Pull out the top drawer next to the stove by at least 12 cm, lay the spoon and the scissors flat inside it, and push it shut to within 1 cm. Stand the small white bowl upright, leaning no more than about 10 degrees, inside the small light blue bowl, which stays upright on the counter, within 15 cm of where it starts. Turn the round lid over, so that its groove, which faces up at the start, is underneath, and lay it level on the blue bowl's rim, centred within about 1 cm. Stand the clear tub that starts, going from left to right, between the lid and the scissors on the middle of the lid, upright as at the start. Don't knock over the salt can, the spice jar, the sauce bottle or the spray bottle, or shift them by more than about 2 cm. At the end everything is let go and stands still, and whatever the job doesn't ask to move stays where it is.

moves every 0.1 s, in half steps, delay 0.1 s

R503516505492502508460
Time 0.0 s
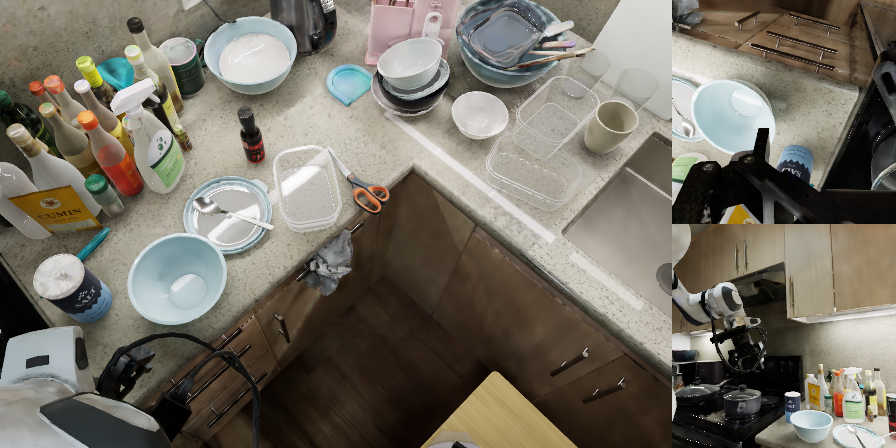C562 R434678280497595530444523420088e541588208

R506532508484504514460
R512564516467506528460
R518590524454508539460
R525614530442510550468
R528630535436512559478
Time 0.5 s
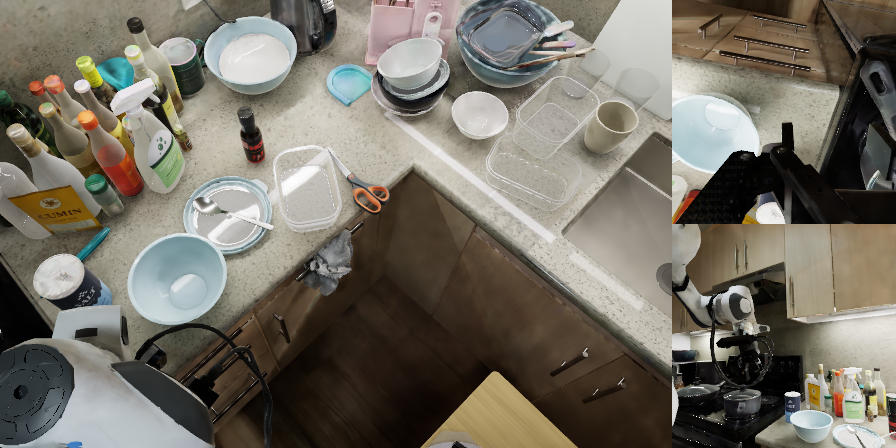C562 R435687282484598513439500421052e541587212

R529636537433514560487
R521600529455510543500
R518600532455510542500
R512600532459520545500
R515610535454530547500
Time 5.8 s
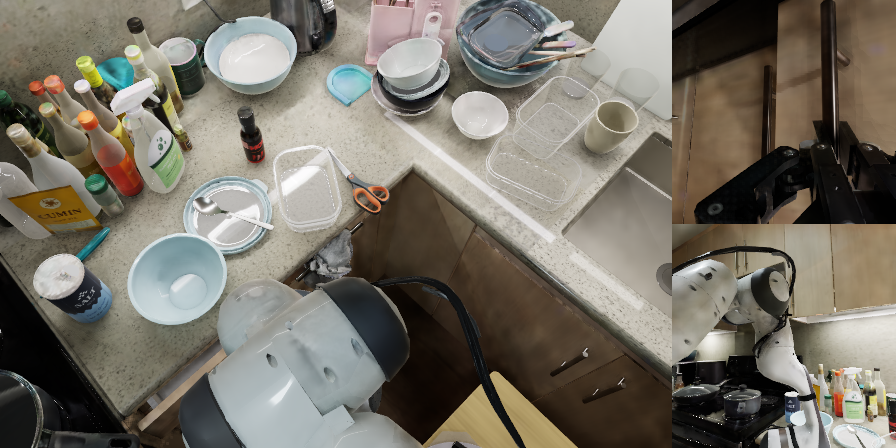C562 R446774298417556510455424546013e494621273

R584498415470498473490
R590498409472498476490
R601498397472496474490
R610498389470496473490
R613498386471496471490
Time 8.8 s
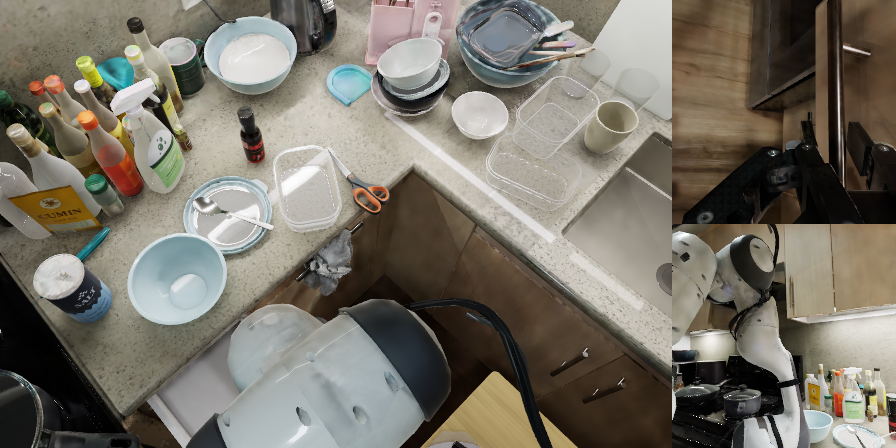C562 R475774269439578489436459565030e501607262

R512402541503504503500
R495366555503506497500
R477338566504508493500
R460316578505510489500
R448302583506510487500
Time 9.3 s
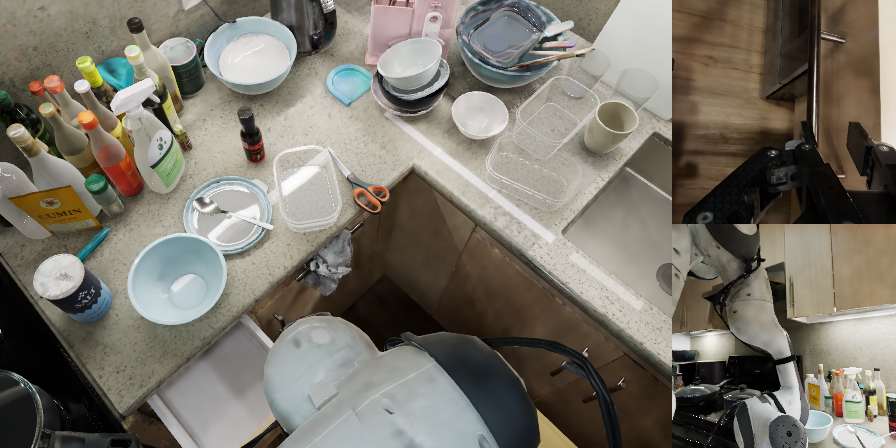C562 R481758277447584487432468566030e515596249

R429314592515512483500
R415332603522516481500e601466376
R397362617529520479500
R385392624531520477500
R381418631529520477500
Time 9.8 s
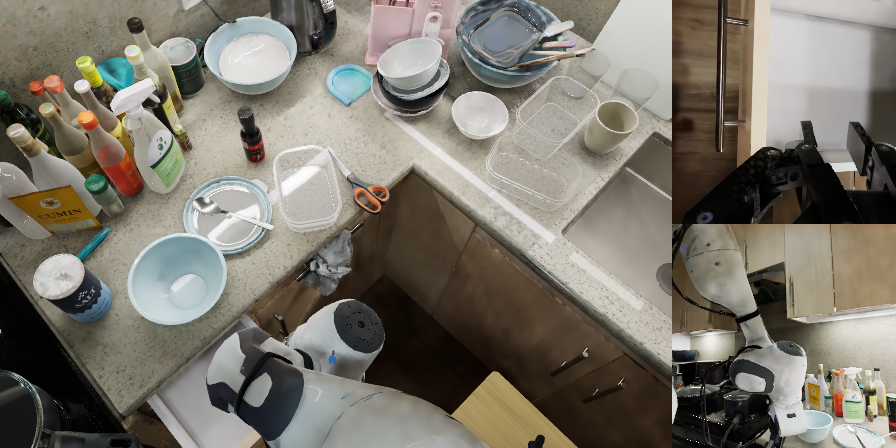C562 R469729297461592503433469568030e532587230

R382436635528520474500
R396454627523518477500
R407468618518518480500
R426482594511514484500
R443492571507510491500
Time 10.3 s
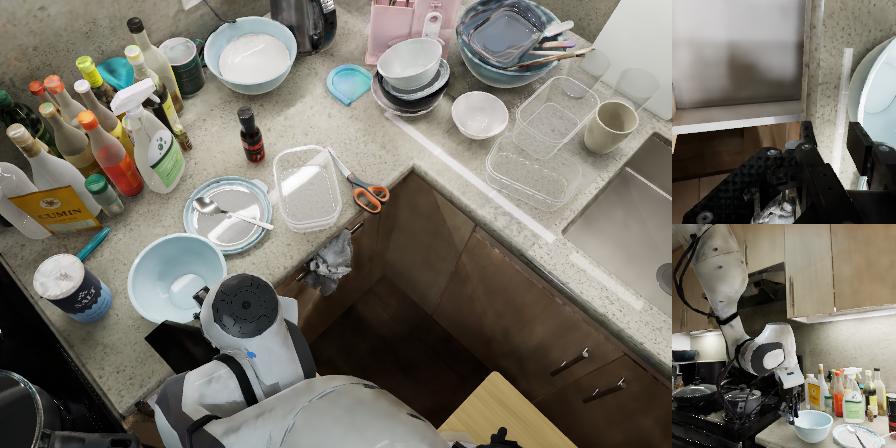C562 R453717317476594524435466568030e527588231

R461502545500506494500
R474506528497504497500
R481506517
R484506512
R485504510
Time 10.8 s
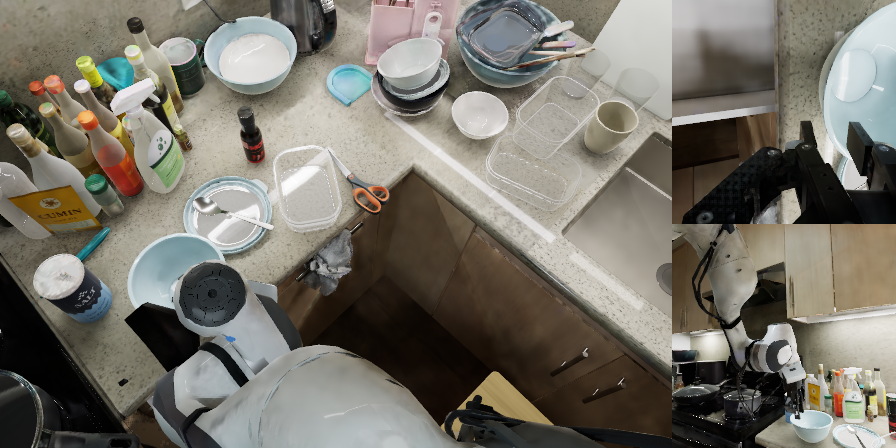C562 R450717321478594526436466569030e524589236

R485504510
R487504509
R492504506
R497504503
hold
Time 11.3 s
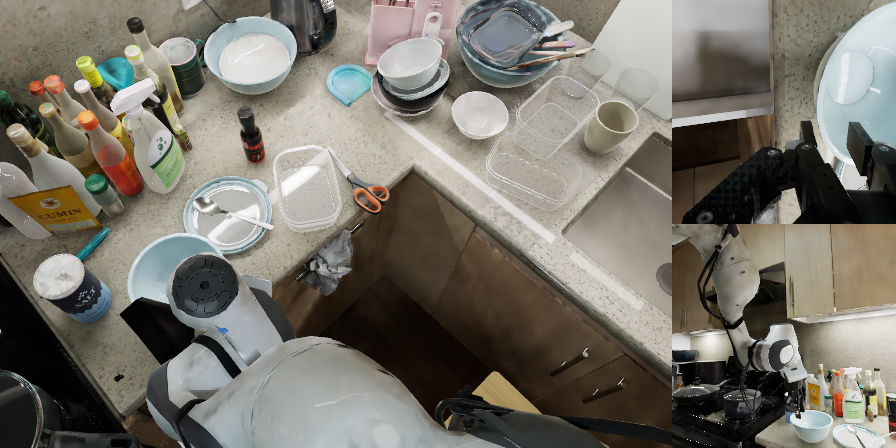C562 R448717323479594525436467570030e523589237

hold
R501498496
R501498496
R501498496
R501498496
R501498496
R503498497
R503498497
R503498497
R501498496
R501498496
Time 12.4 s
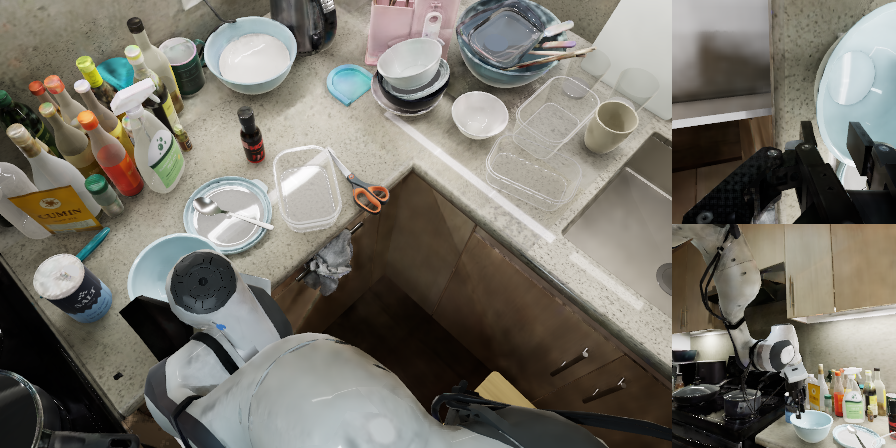C562 R448718323479595524436468570030e522589238

R501498496
R503498497
R503498497
R503498497
hold
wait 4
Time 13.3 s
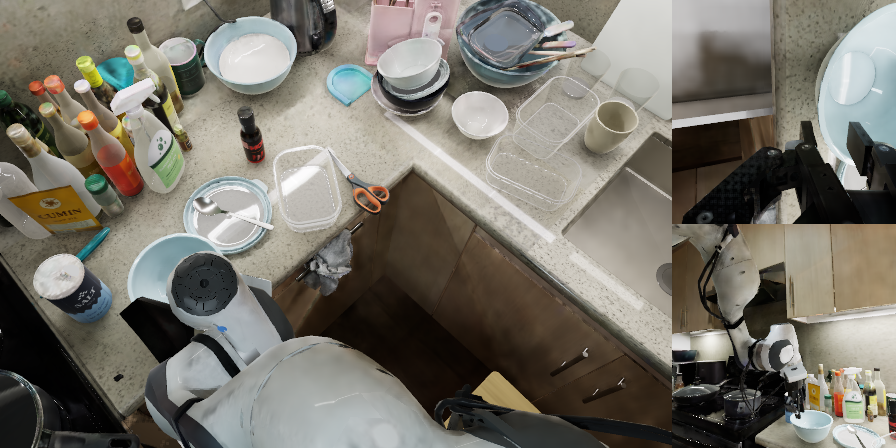C562 R448717322479595524436468570030e522589237

hold
R495514505500500500506
R491528510500500500506
R483554516
R475578524
R469588531
R465590536
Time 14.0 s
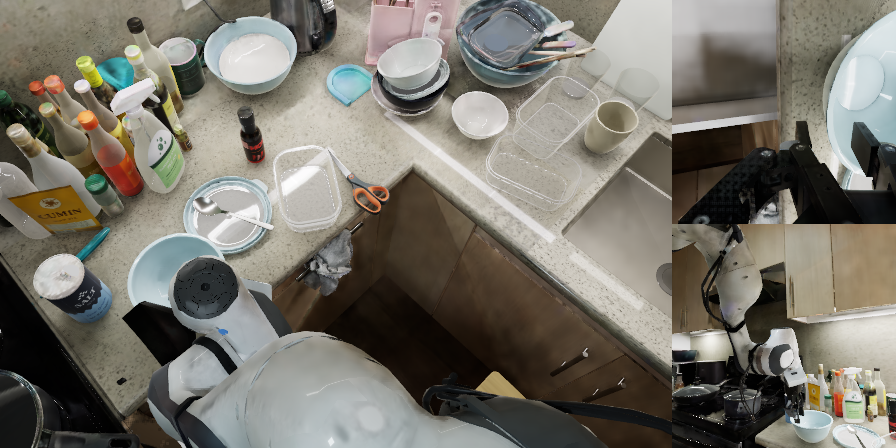C562 R447724322479595523435469569036e520591241

R467574538
R469556537
R474536532
R480520526
R483512522
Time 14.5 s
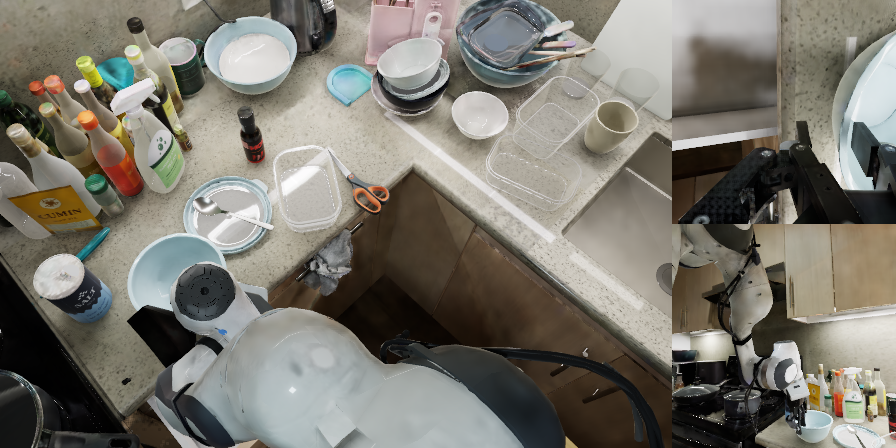C562 R445733324479595523435469570036e514595249

R486508519
R486510519
R489510518
R489510516
R493510510
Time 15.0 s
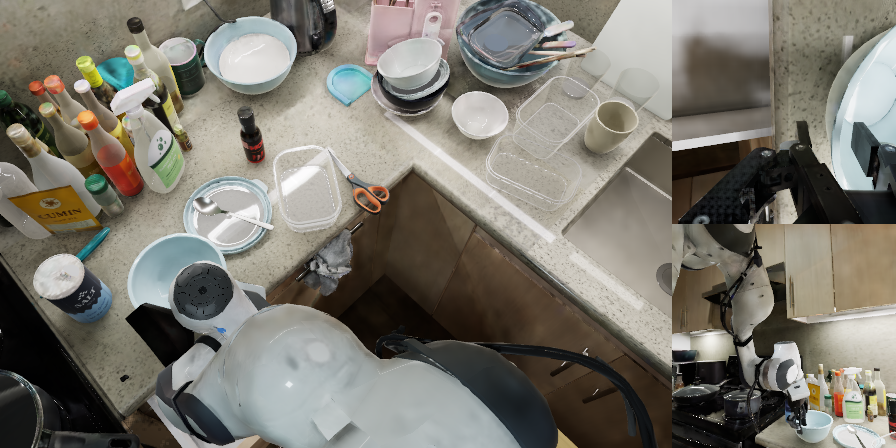C562 R444733326479595524436468570036e513595250

R494506507
R497502503
hold
hold
R502496499
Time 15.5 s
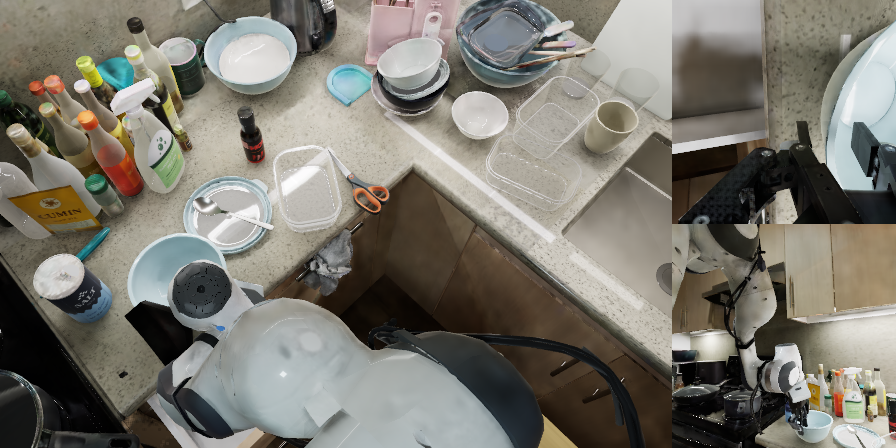C562 R443735327479595524436468570036e512596252

R503498497
R503498497
R503498497
R503498497
R503498497
R503498497
R503498497
R503498497
R503498497
R503498497
R503498497
R503498497
R503498497500500500464
R501498498500500500464
R501498498500500500467
R500500500500500500477
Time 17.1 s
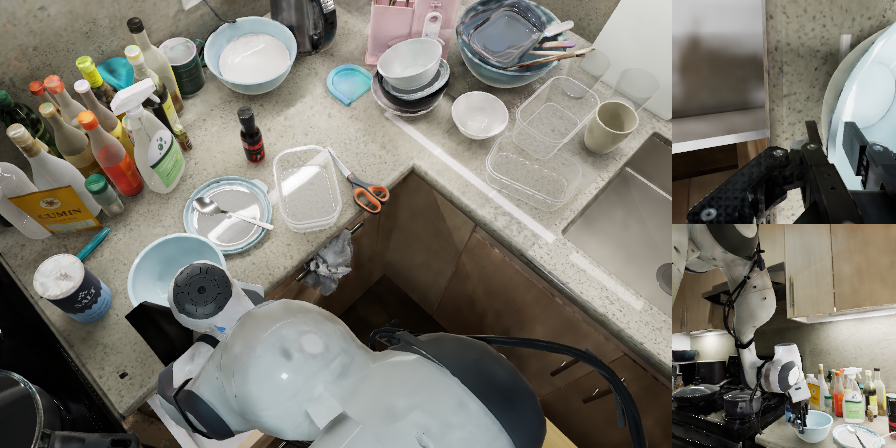C562 R443734327479595524436468570019e512596252

R500500500500500500486
R500500500500500500493
R497492497500500500493
R493484494500500500493
R481484478
R468486464
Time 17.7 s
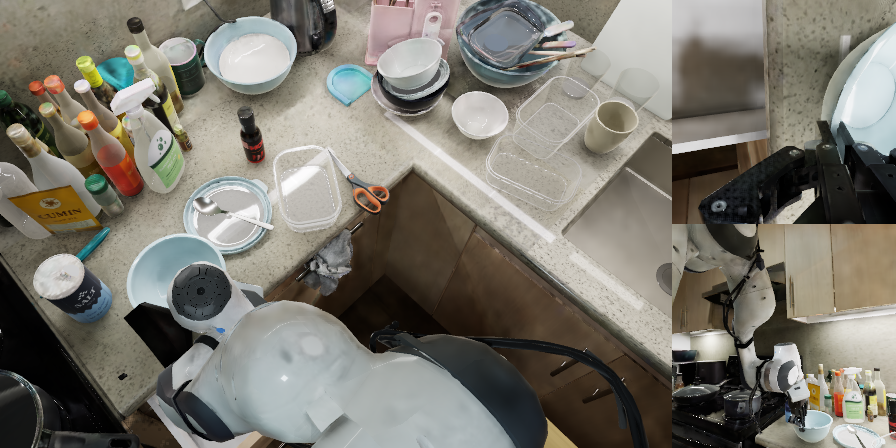C562 R442734326478594525436467569007e512596251

R456488448
R450492441
R455494446
R463494454
R478502475
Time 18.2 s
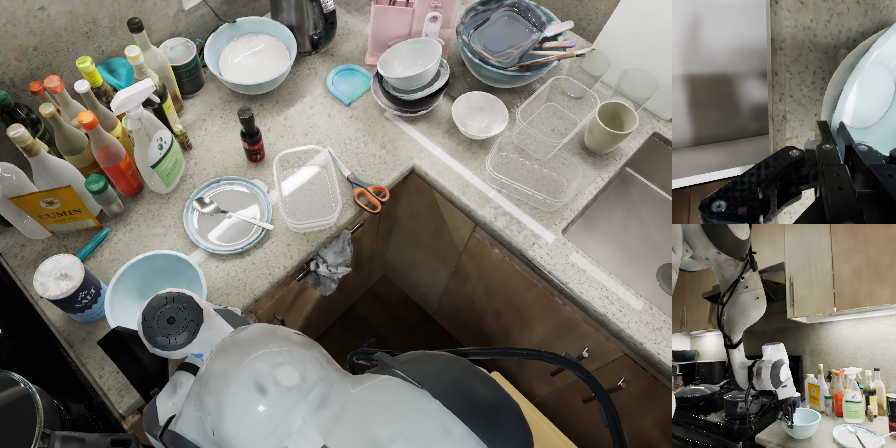C562 R433733315478594524436467569007e510595247

R490508491
R499506502
R502506507
R500504508
R496502507
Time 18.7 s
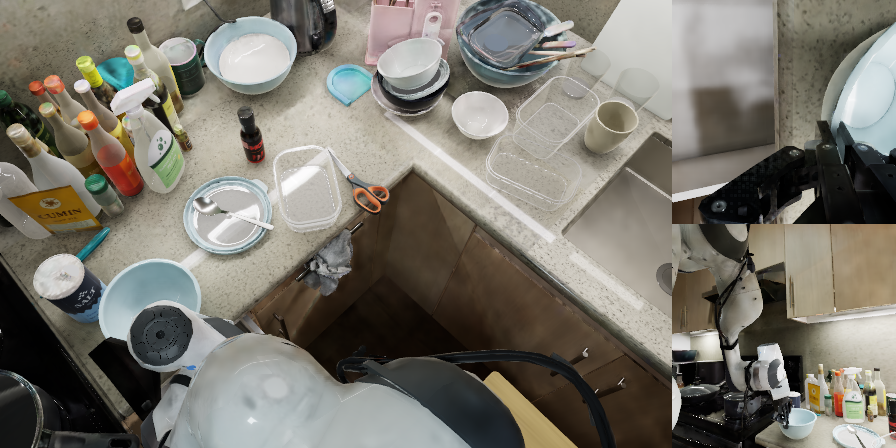C562 R433734313478595524436467569007e509595246

R494502507
R494502507
R494502507
R494502507
R494502507
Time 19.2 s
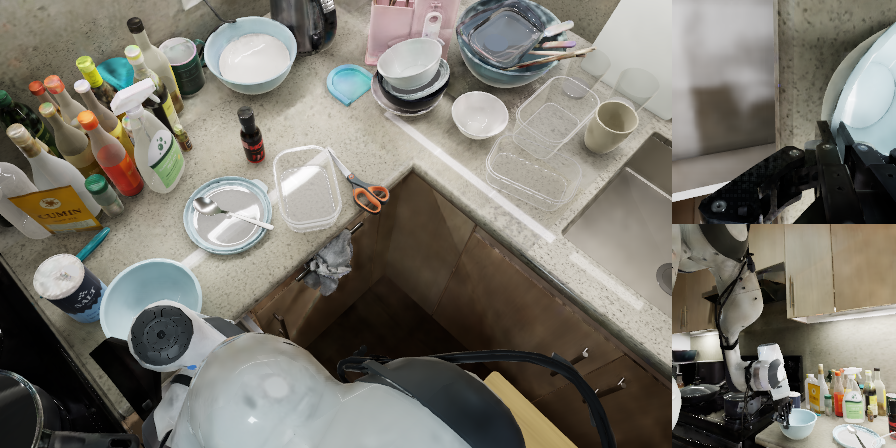C562 R433734313478595524436467570007e509595246

R492502506
R495502505
R495502503
hold
hold
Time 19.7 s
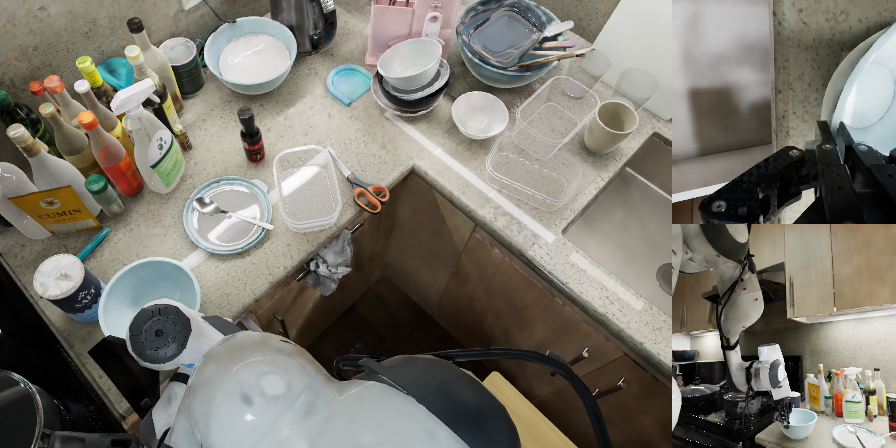C562 R432734314478594525436467570007e508596247

hold
hold
hold
R502500499501500498523
R502500499501500498523
R502500499498500499522
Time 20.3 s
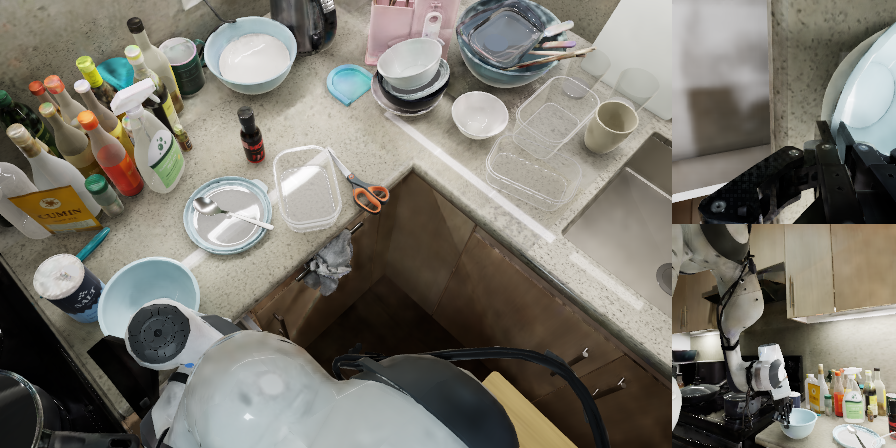C562 R432734314478594525436467569017e508596247

R502500499498500499512
R508482494
R511462489
R518438486
R523418486
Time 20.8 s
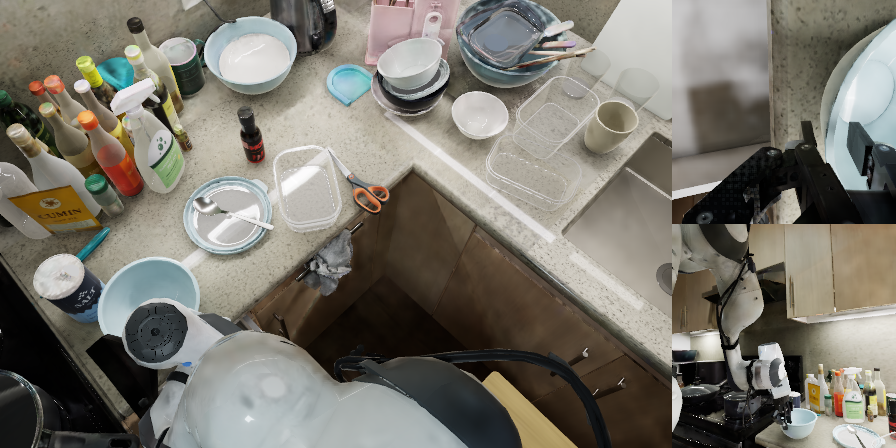C562 R432732314479595525436468570030e510595245

R525426490500490500500
R528442497501480498500
R530464519500462494500
R530480542501446490500
R528488572502430486500
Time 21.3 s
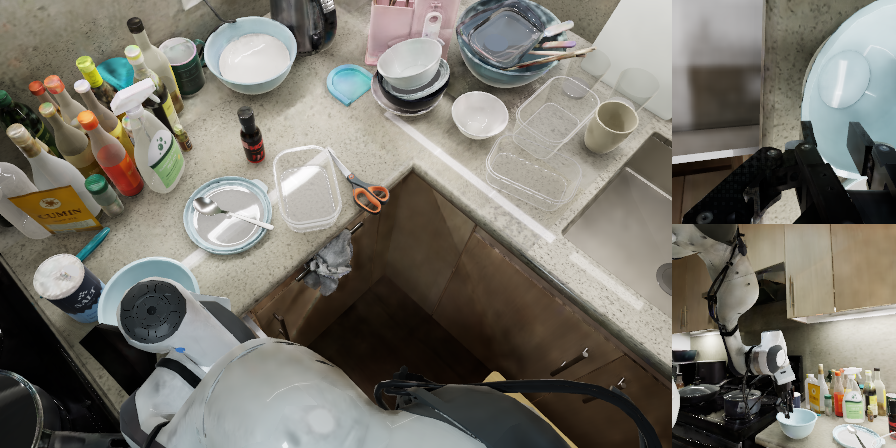C562 R435722317479595523429469563030e516592241

R516492563501444490500
R509496581501434490500
R505502593499422487500
R506506614500410484500
R506510628500404484500
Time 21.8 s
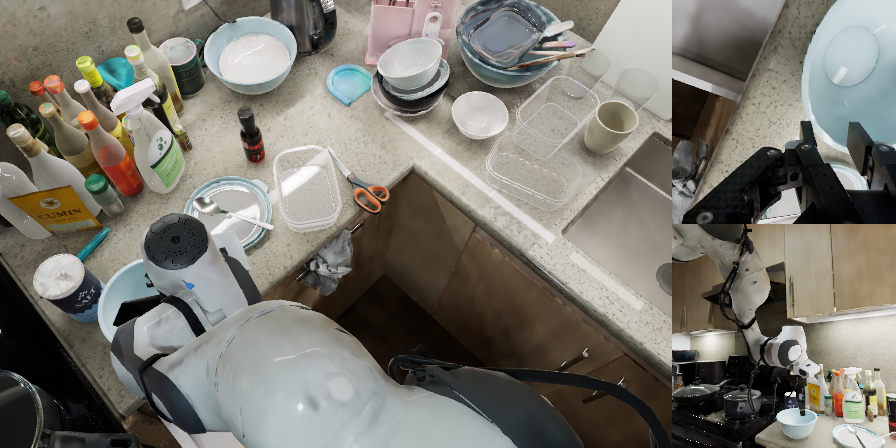C562 R441718332481597514405478521030e515594247

R504516634500402484500
R500528635500400485500
R498536636500398485500
R497544638500398484500
R500550641500398484500
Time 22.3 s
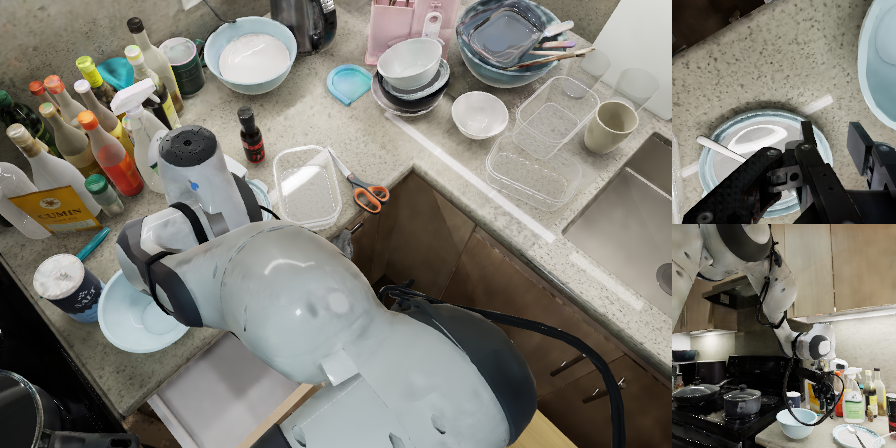C562 R445720356487599505409490461030e511603263

R498552641500400484500
R499552639500402484500
R496546626499414487500
R494542612501424490500
R491532585500444494500
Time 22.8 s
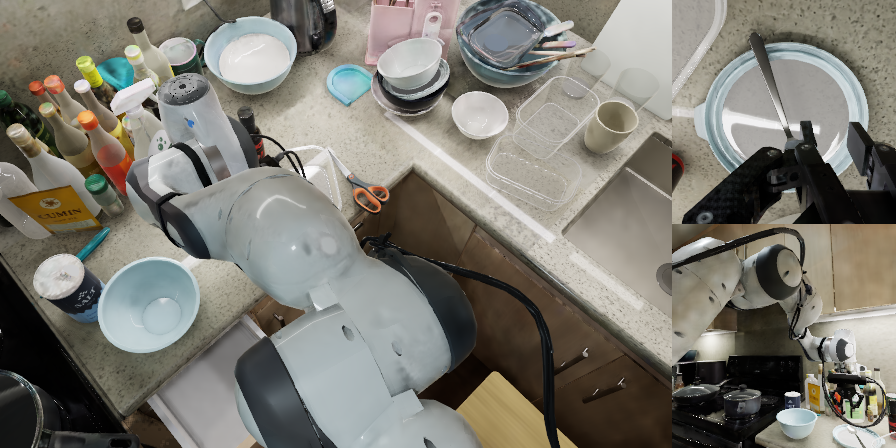C562 R448727378498600501444500417030e507618279

R489526563501458498500
R487516540500474500500
R487510523499484502500
R490508514499490502500
R492506508499492502500
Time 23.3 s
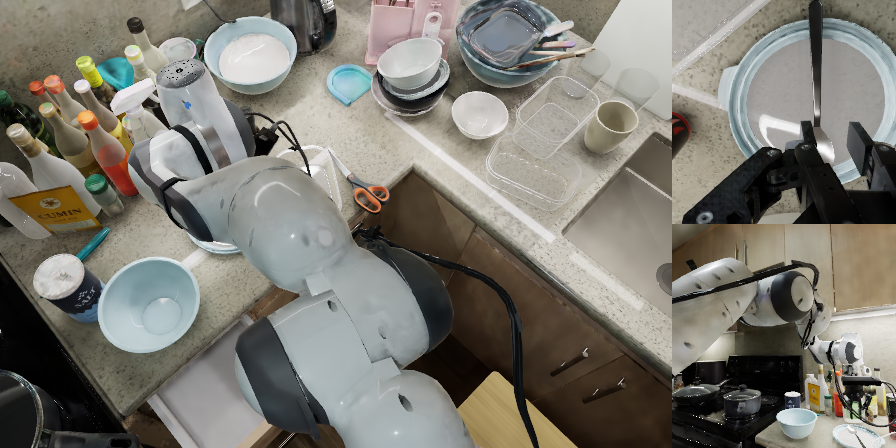C562 R448729385501600501457501410030e505627285

R492508506499494504500
R493508504499494504500
R495508505
R497506503
R499504504
